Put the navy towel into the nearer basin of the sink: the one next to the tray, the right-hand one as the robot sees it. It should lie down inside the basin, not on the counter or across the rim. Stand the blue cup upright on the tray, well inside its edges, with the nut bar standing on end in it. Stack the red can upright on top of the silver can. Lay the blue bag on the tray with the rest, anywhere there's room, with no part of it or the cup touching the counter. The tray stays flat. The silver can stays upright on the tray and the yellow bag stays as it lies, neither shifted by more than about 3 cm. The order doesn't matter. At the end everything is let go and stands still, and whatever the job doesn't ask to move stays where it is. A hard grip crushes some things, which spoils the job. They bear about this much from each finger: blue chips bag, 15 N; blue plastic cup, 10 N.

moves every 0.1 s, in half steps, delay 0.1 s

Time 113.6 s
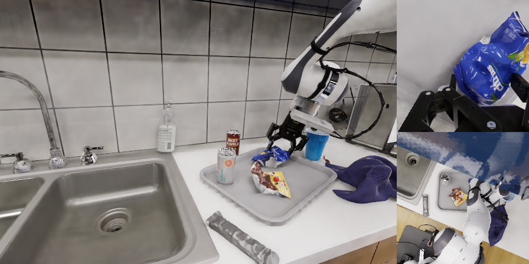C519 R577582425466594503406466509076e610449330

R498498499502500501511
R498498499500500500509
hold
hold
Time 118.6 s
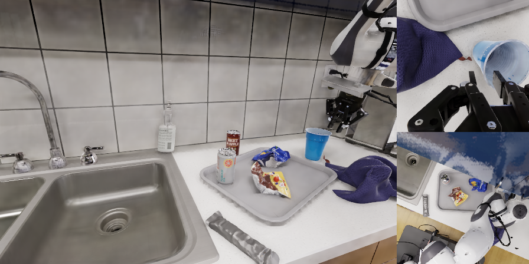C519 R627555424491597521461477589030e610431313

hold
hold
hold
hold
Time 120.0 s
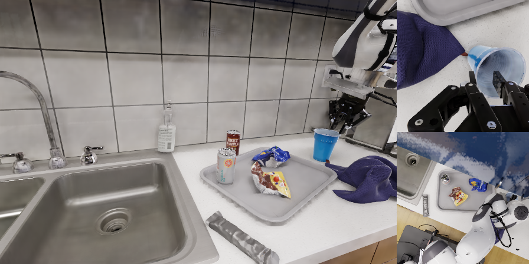C519 R631557424492598521462478590030e611432314

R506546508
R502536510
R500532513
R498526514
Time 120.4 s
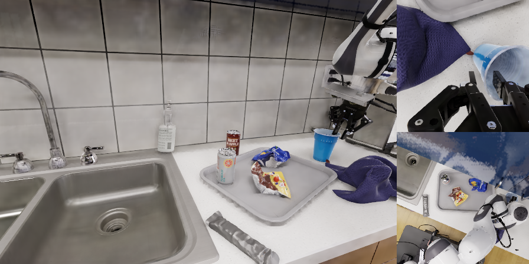C519 R632562424493598520462479590030e612434317

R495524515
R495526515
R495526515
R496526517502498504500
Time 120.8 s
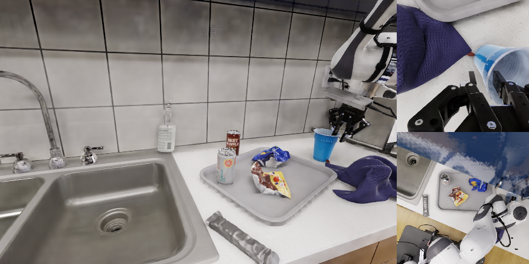C519 R632565424493598520462479590030e612435318

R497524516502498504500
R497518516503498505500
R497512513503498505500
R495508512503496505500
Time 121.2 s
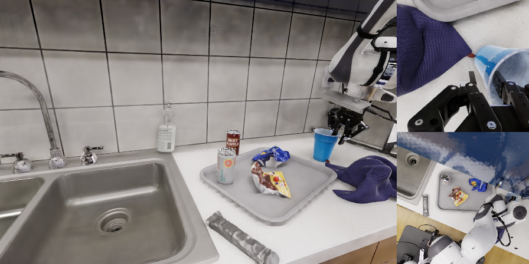C519 R632567425493598520462479590030e612437320

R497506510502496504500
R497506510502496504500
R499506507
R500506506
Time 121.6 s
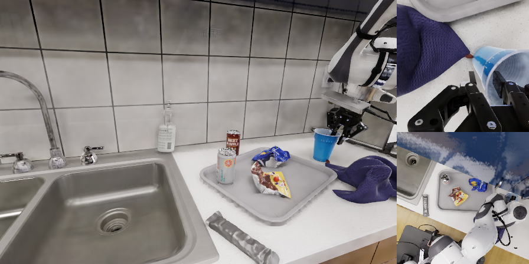C519 R631568426492598520461478590030e612437320

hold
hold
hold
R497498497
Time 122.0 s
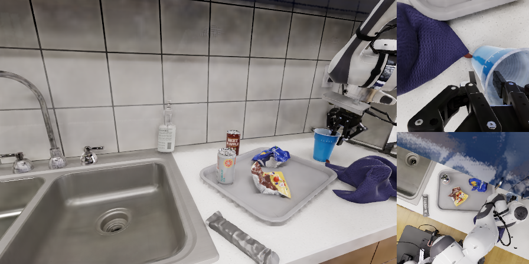C519 R632568426491597521461478589030e613438321

R498498496
R498498496
R500498497
R500498497
R500498497
R500498497
R498498496500500500478
R498498496500500500478
R498498496500500500481
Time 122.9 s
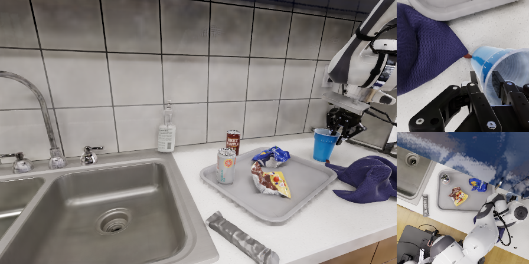C519 R632568426491597521461478589022e613438321

R498498496500500500491
R498498496
R498498496
R498498496
R498498496
R500498497
R500498497
hold
R499498502513500506500
R496498505525500511500
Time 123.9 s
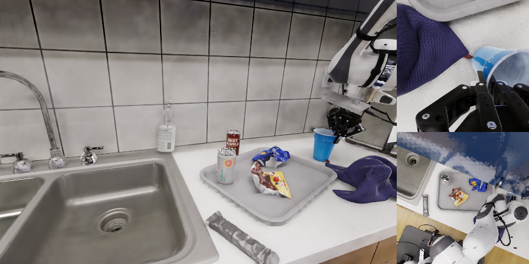C519 R631568426491597521461477589007e613438321

R499498507535500514500
R506498505536500513500
R509492505531502510500
R509488508526502507500
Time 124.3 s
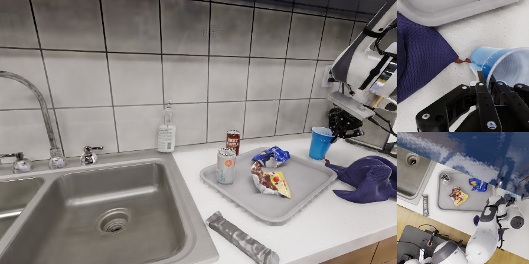C519 R630568427483592536464460584007e619437319

R506476511517502504500
R504468511510500501500
R505442510
R505416507
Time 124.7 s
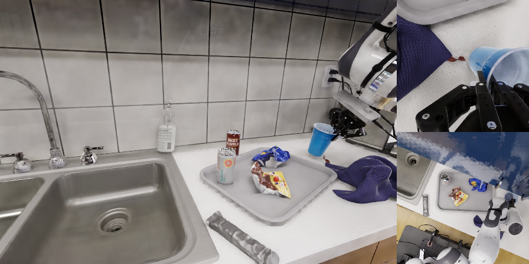C519 R630565428480588543465452581007e623436316

R502390501497502497500
R502374494488502495500
R502406491488504495500
R502444491490504497500
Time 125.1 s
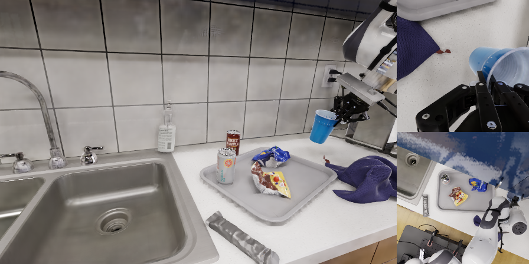C519 R630550430480588543463453580007e620430310

R505484491494504498500
R509508492494504498500
R510514495494504498500
R508510499496504499500
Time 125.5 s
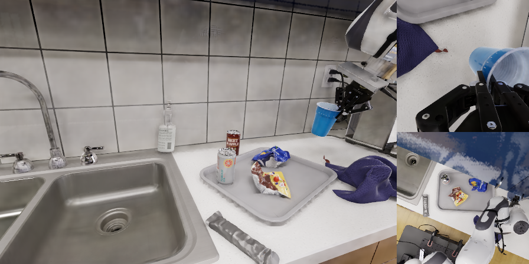C519 R630544428481589541463455581007e617427306

R505506504
R502504507
R502504507
R502502507
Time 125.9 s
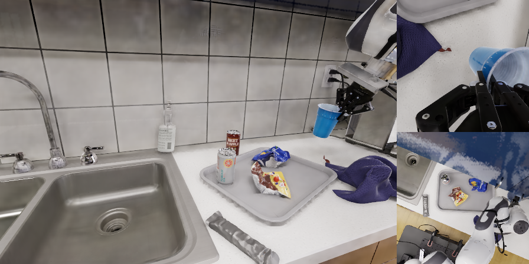C519 R630545427482590540464456582007e616427307

R501500508
R501500508
R502500507
R500500506
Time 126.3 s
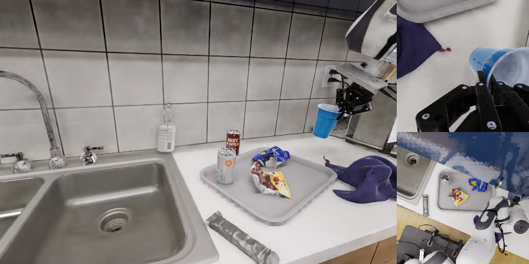C519 R630545428482590540464456582007e617428307

hold
hold
hold
hold
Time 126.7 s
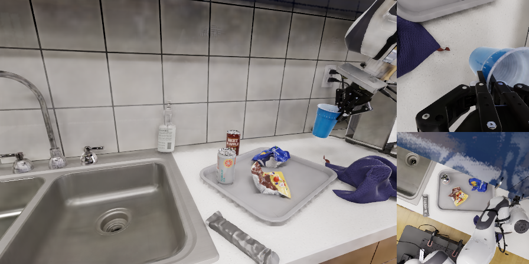C519 R630546429482590540464456582007e616428307

hold
R481498479498500499500
R463498460
R444498439
R433494421497502497500
R430488413
R445484426
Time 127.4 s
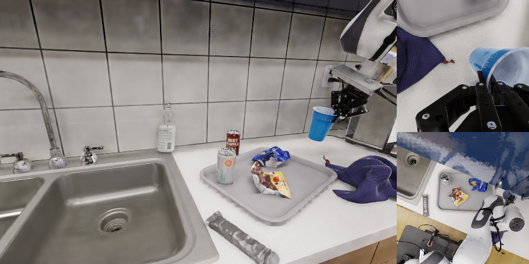C519 R623547423481591537463458583007e614426305

R447484423501504496500
R447484420501504496500
R440486414501504496500
R451488429501504496500
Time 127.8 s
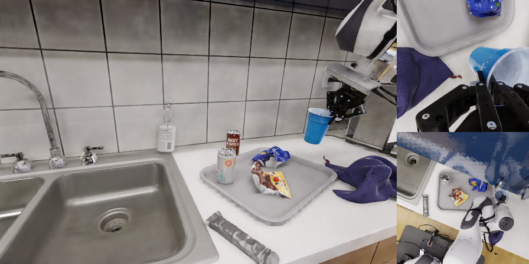C519 R614547414482592535463460584007e610422299

R449486424501504496500
R447486423502504494500
R443488416502504494500
R453488428504504495500
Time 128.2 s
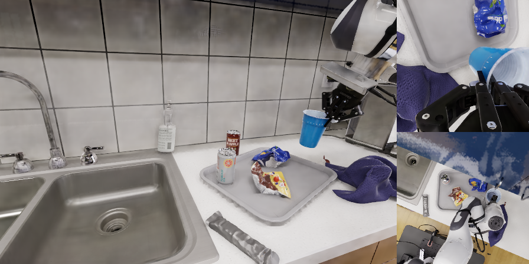C519 R605547406482592534463462585007e606419293

R456502428500504494500
R459516428498504493500
R459524431497504492500
R473544448495502490500
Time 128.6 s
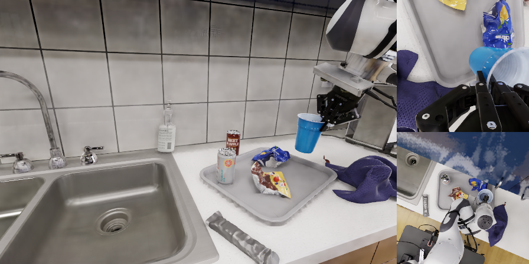C519 R596548397483594531463465586007e603418288

R487554465492502491500
R500560482492502491500
R505556494494502492500
R506552500
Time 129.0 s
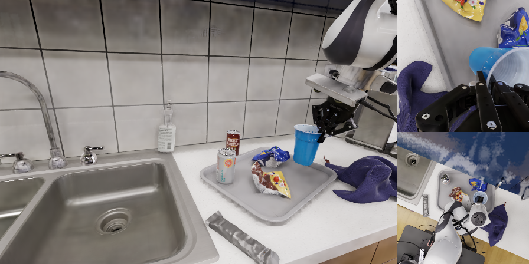C519 R593556391487596525461472588007e603418290

R503542505
R501534508
R501528508
R501522508
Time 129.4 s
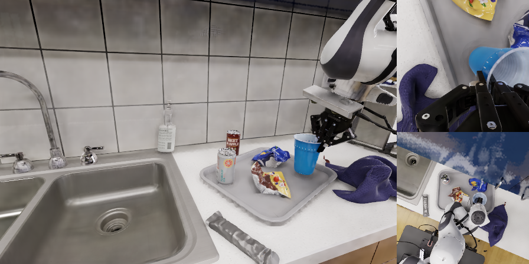C519 R594562390488597523461474588007e604420296

R501520508
R501518508
R502518507
R502514507
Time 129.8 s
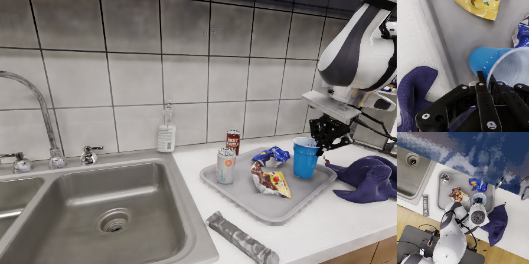C519 R594566390489597523462474589007e604422299

R502508507
R502502507
R502500507
R500498506
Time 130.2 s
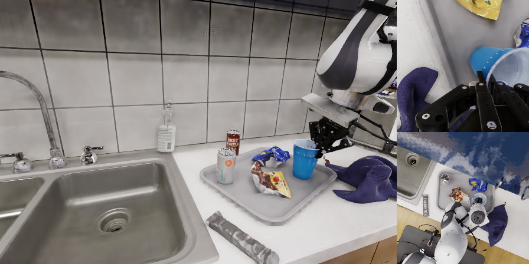C519 R594567391489597523462474589007e604422300

hold
hold
hold
hold
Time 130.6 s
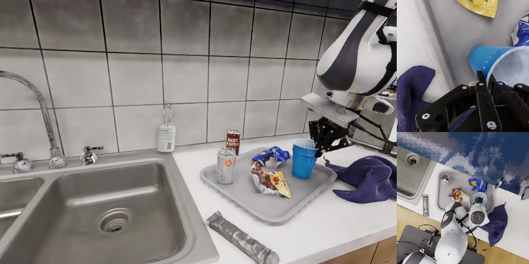C519 R594567392489596525462473588007e604423301

R500500494
R501500496
hold
hold
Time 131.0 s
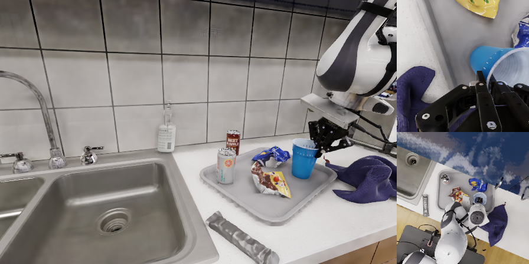C519 R594567391489596525461472588007e604423301

hold
hold
R500498500500500500522
R500498500500500500522
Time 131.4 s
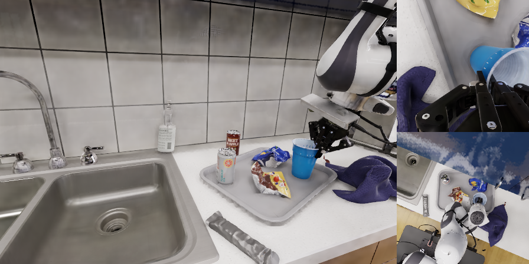C519 R594567391489596525461472588009e604423301

R500498500500500500519
R500498500500500500510
hold
hold
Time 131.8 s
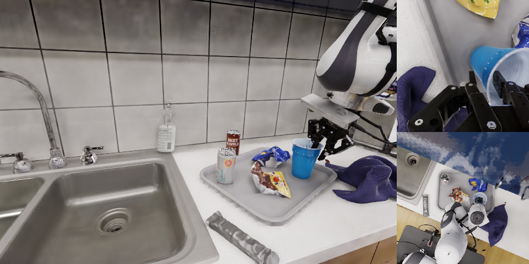C519 R594567391489596525461472588030e604423300

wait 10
R504476493
R507452485
R521428463493504499540
R535412441487506497540
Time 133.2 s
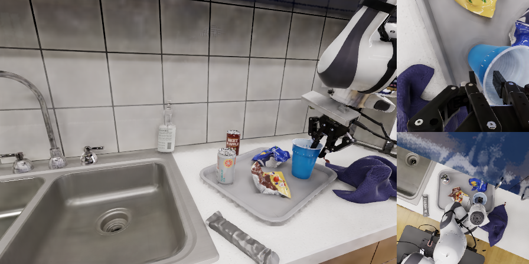C519 R594564391489596526461472588031e604421297

R552434424480512493540
R566462414474516491540
R571490411471518488536
R553502435478514492527
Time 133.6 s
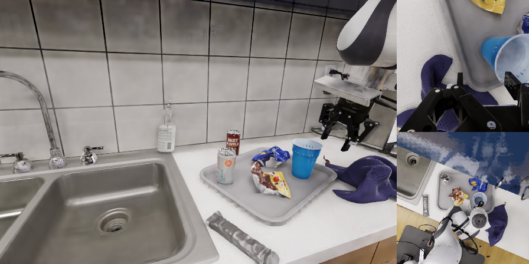C519 R601555382493598517464481591064e603417285

R550520442477514490518
R548532444474516491508
R547536448474516491500
R538546464482512493500
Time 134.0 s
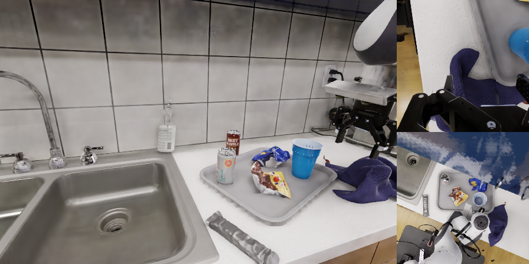C519 R608558373497600506469493595087e604416282

R526552482488508495500
R516556490494506498500
R511552499
R510546503
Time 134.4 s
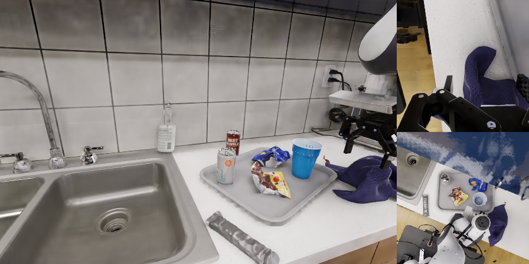C519 R611563368499600500472499596087e605417285

R510540506
R512534508
R512532508
R512532508
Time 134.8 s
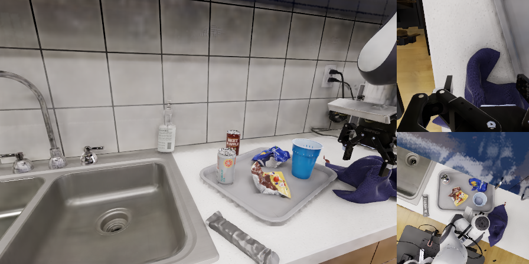C519 R611568368499600500472499596087e606418289

R510532506
R510526506
R510520506
R509516508
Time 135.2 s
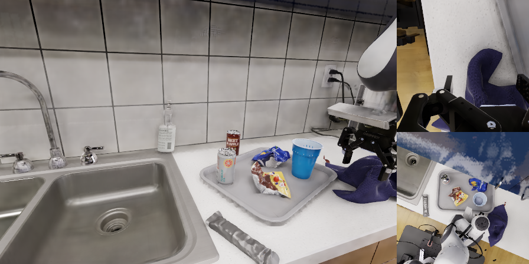C519 R611570368499600500473500596087e607419292

R509512508
R509510508
R508510507
R505508507
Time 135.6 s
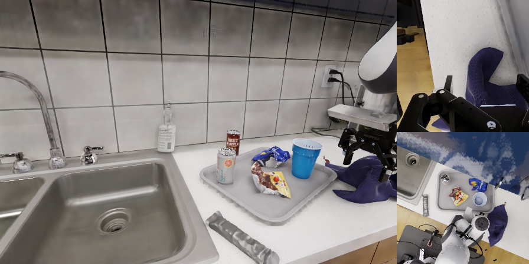C519 R612571368500600500473499596087e607419292

R502504507
R499502507
R499500504
hold
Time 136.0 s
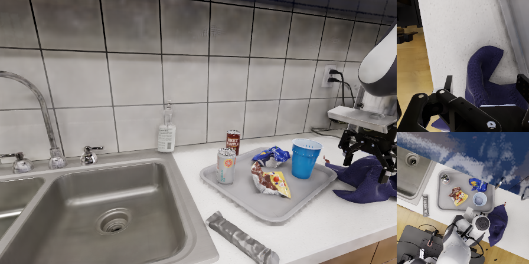C519 R613572369500600501474499597087e608420294

hold
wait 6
R493520505498498499500
R488540511
R488558511
